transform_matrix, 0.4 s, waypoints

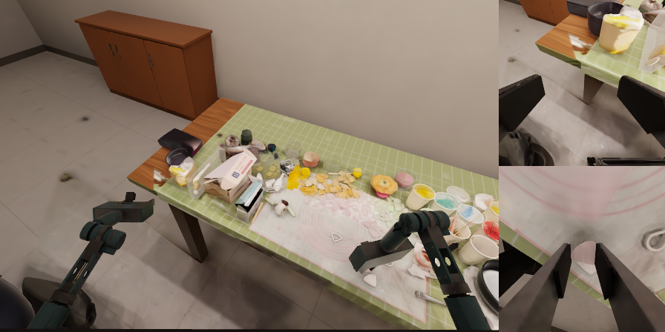R 393 -375 42, 0 0 -100, 25 -97 0, 26. L 608 404 93, 76 0 -65, 0 -100 -1, 80. Base. Camera 105 0 824, 69 0 -73, 0 -100 0
right matrix: 0.968 0.252 0.000 0.393 0.252 -0.968 0.000 -0.375 0.000 0.000 -1.000 0.042; gripper: 0.026
left matrix: 0.655 -0.002 0.756 0.608 -0.009 -1.000 0.005 0.404 0.756 -0.010 -0.655 0.093; gripper: 0.080
base: 0.000 0.000 0.000

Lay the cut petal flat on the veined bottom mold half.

right matrix: 0.963 0.269 -0.005 0.364 0.269 -0.963 -0.002 -0.393 -0.006 0.000 -1.000 0.042; gripper: 0.022
left matrix: 0.655 -0.002 0.756 0.608 -0.010 -1.000 0.005 0.404 0.756 -0.011 -0.655 0.093; gripper: 0.079
